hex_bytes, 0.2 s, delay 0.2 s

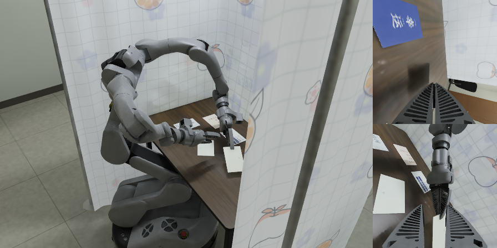R 142 1078 1445, 72 45 53, 64 -73 -24, 55. L 240 1136 1442, 12 44 -89, 10 -90 -43, 1. Camera 1227, 0 56 83, 100 0 0

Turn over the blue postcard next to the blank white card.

800800800800800800A2580A7E78208137E982BFFF
